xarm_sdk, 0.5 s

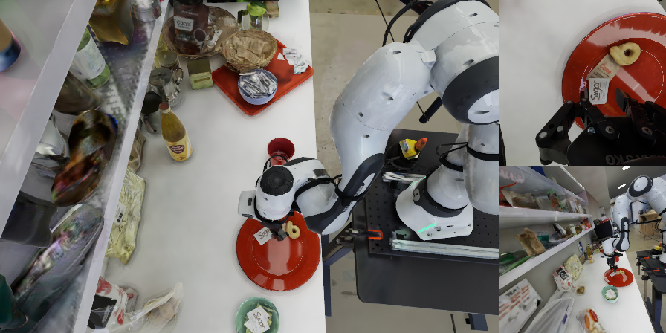R 458 92 48, 1 1 -100, -66 75 0, 49. Camera 496 369 1008, 3 -45 -89, -100 -8 0
arm.set_servo_cartesian([458.2, 92.5, 48.3, -180.0, 0.7, -138.4])
arm.set_gripper_position(481)

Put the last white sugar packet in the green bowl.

arm.set_servo_cartesian([461.2, 95.9, 12.1, -179.9, 0.2, -140.1])
arm.set_gripper_position(482)
